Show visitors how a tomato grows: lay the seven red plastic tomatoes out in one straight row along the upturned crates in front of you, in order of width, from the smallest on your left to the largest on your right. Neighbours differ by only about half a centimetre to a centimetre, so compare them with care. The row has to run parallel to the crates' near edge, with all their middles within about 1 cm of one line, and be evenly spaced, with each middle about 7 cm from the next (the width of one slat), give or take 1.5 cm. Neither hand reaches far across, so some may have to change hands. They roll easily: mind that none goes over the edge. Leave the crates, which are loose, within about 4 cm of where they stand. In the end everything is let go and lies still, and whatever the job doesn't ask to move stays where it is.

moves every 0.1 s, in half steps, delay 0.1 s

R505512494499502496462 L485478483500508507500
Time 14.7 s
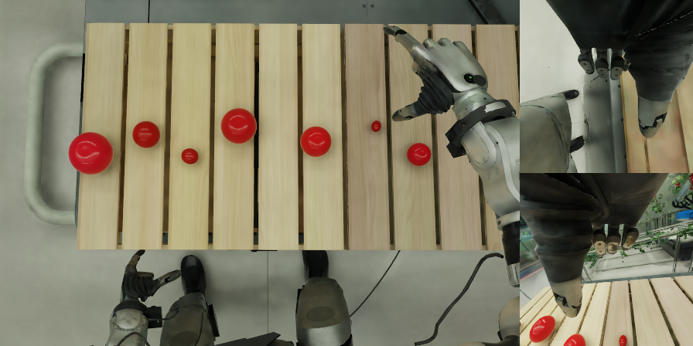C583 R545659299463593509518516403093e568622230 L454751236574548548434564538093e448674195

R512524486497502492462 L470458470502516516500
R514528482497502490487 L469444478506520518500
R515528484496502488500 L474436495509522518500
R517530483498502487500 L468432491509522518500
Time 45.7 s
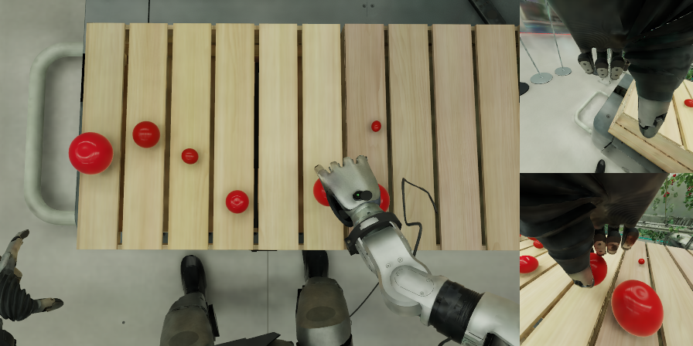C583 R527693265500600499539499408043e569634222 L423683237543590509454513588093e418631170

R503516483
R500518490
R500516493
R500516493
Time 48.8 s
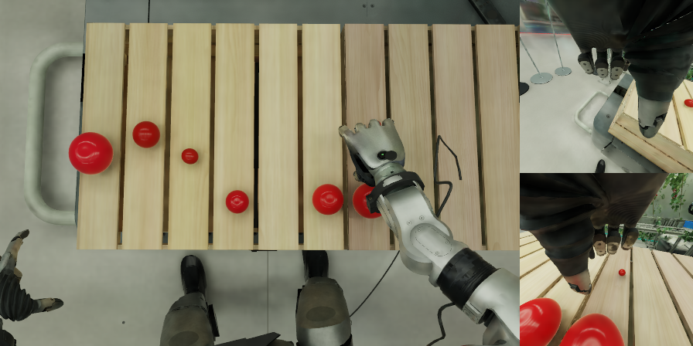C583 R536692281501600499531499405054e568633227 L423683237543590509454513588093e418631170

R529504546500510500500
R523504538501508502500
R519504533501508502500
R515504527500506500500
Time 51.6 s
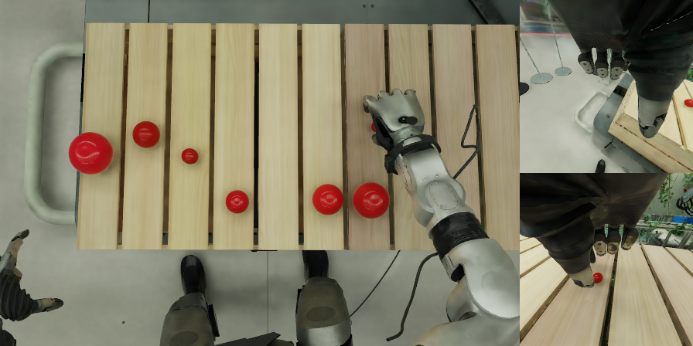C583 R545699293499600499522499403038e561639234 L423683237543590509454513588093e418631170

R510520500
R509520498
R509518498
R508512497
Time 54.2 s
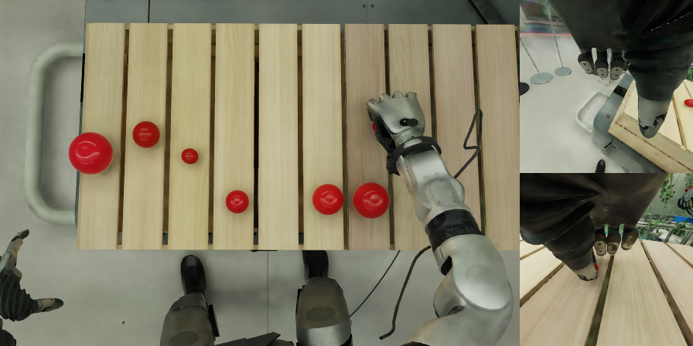C583 R547704294501600499523499403017e559641236 L423683237543590509454513588093e418631170

R500500500500500500495
R500500500500500500507
R499488498
R497474500
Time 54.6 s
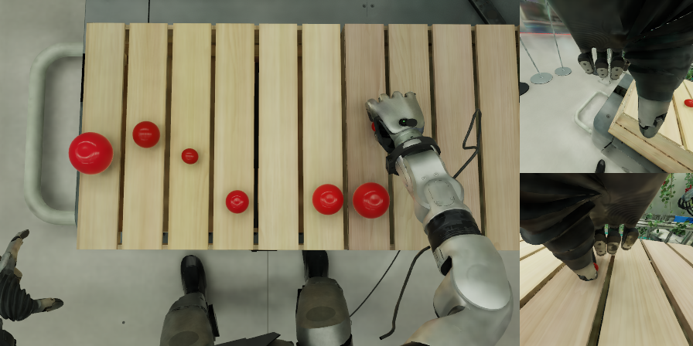C583 R547703293501600499523499403017e559641235 L423683237543590509454513588093e418631170

R483472497501496502500
R474478495
R451484487501490502500
R434484481501486502500
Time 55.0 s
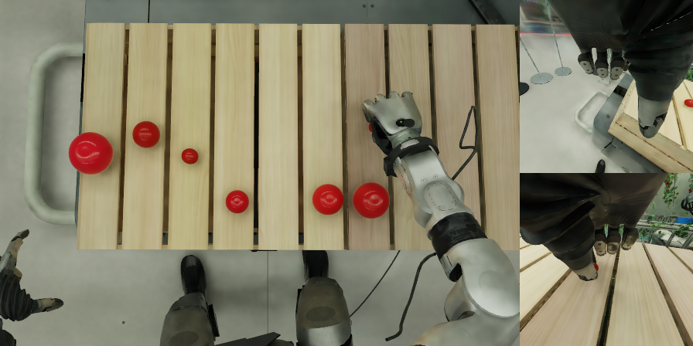C583 R544700292501600499526498403017e561639234 L423683237543590509454513588093e418631170

R423484480500482500500
R449490485502488499500
R449492485502488499500
R437494482502486499500
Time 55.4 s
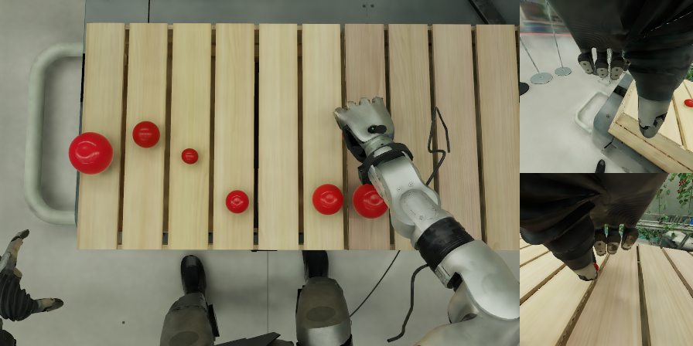C583 R533698289500600498534498406017e561639233 L423683237543590509454513588093e418631170

R422496475502482499500
R444494484503488500500
R443492487504486499500
R433494482502484499500
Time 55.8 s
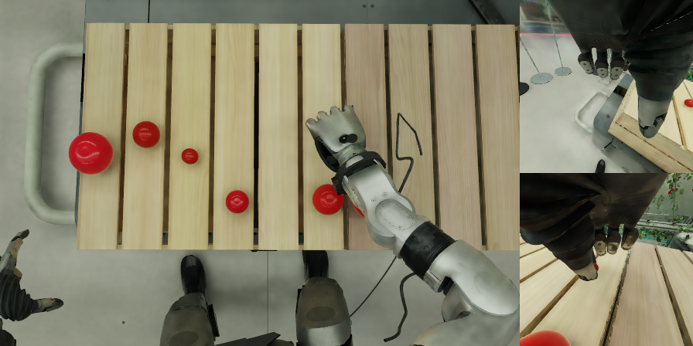C583 R523698285501600498540498409017e560641234 L423683237543590509454513588093e418631170

R416494477503480500500
R445494486503488500500
R447494485504488499500
R434494481504484499500
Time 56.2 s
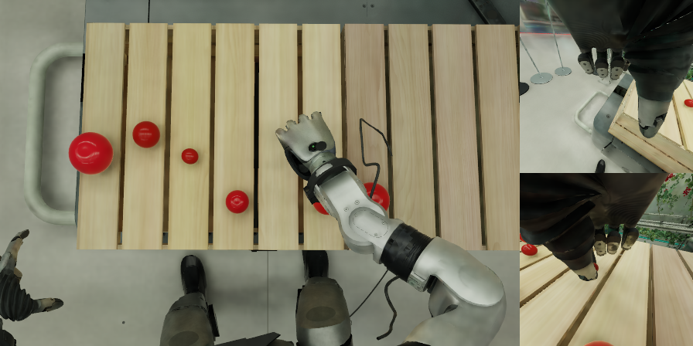C583 R513698281501600498548498412017e557643236 L423683237543590509454513588093e418631170

R416494477503480500500
R445494486503486500500
R445494483503486500500
R433494480503484500500
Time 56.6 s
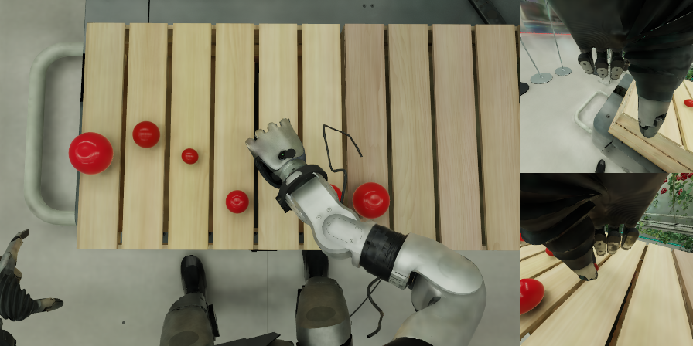C583 R502698278501600498555498417017e552646238 L423683237543590509454513588093e418631170

R415492475503480500500
R444494484504488499500
R448496483504488499500
R437498482504486499500
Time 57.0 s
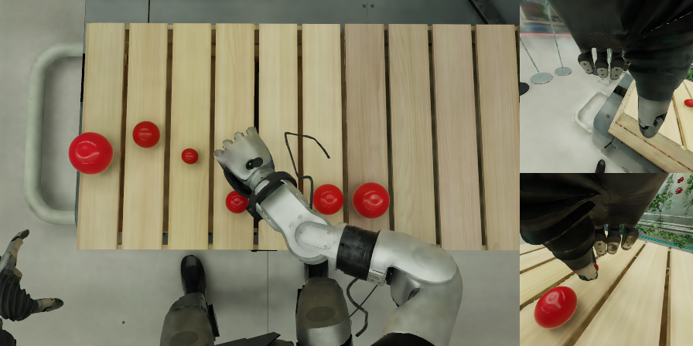C583 R491698274501600498562498422017e546648240 L423683237543590509454513588093e418631170

R419496477503480500500
R448496486504488499500
R449498485503488498500
R436496480503484500500
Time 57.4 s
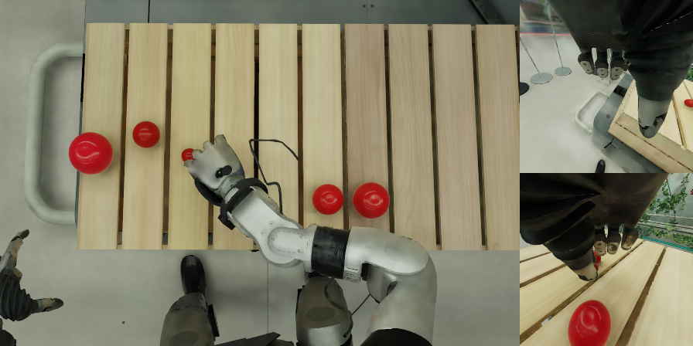C583 R481698271501600498568498427017e539650242 L423683237543590509454513588093e418631170

R418496476503480500500
R447498485503486500500
R448500483503488500500
R444500481503486500500
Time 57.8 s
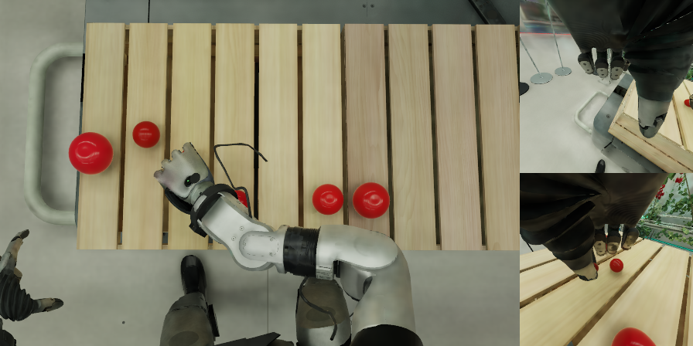C583 R470698268502600498574498433017e531651244 L423683237543590509454513588093e418631170

R436498480504484502500
R447500485503486500500
R459498488503490500500
R466502488501492502500
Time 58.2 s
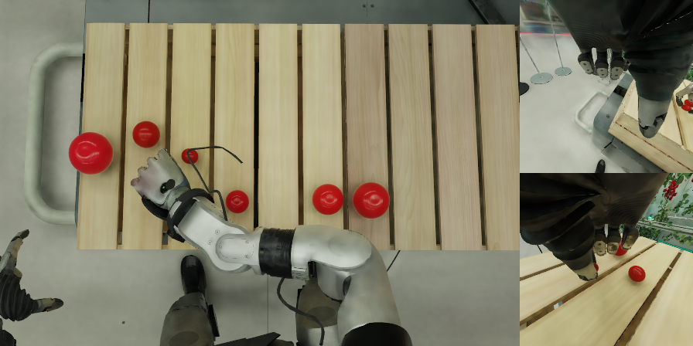C583 R462699265502600499578498438017e524651244 L423683237543590509454513588093e418631170

R469504485501492502500
R476502491501492502500
R482502493502494503500
R487504492501496504500
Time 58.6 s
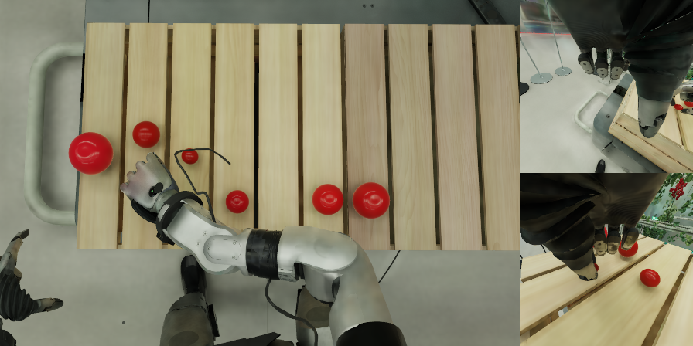C583 R459700264503600500580497440017e521651243 L423683237543590509454513588093e418631170

R487508492
R488512491
R488514491
R490510490
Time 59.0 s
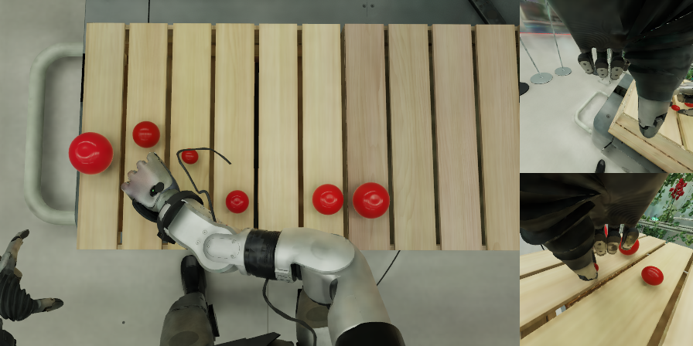C583 R459702265502600500580498440017e520652243 L423683237543590509454513588093e418631170

R490502490
R489498488
R487496489
R487496489
R487496489
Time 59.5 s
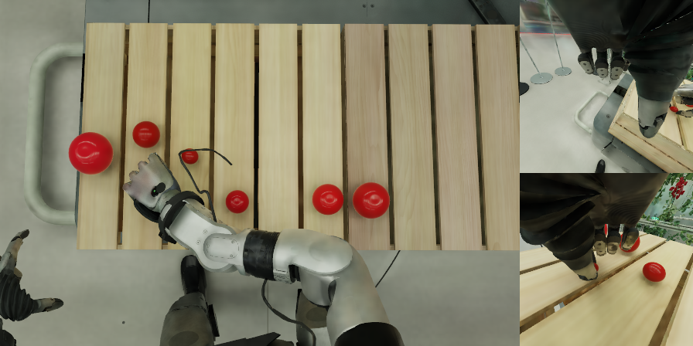C583 R458704265502600500580498440017e520652242 L423683237543590509454513588093e418631170

R492496493
R495496496
R495496496
hold
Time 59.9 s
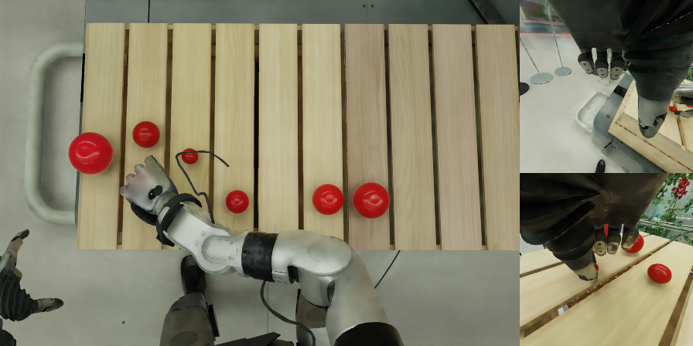C583 R457703264501600500581499441017e519652242 L423683237543590509454513588093e418631170

hold
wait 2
R500492500500500500514
R500484500500500500513
R502472503502500499506
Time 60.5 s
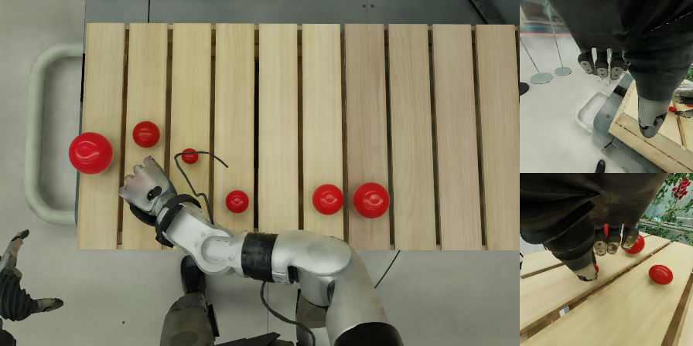C583 R457702263501600499581499441021e519652242 L423683237543590509454513588093e418631170

R505464506
R509464513
R513470518501504502500
R528478534500508500500
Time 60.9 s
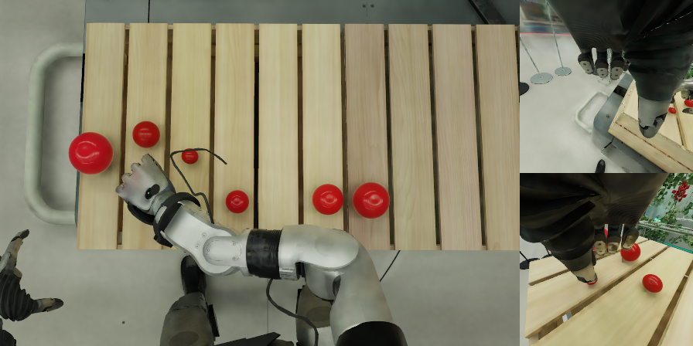C583 R458697264501600500581499441023e522651244 L423683237543590509454513588093e418631170

R536482546500512500500
R529488536500510500500
R524492529498508501500
R523496528498506501500
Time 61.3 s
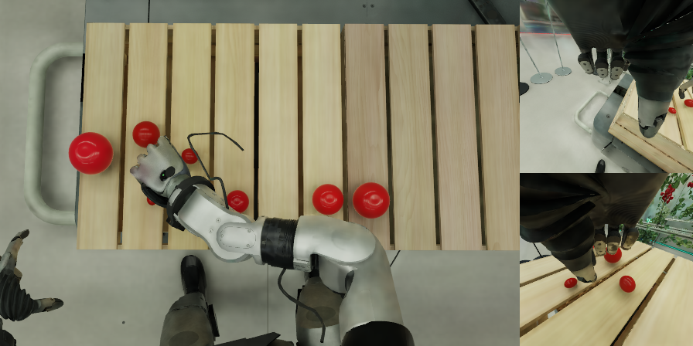C583 R463695270502600500578499437023e525649246 L423683237543590509454513588093e418631170

R524498529498506501500
R522498526500506503500
R519498523501506502500
R517500520500506500500
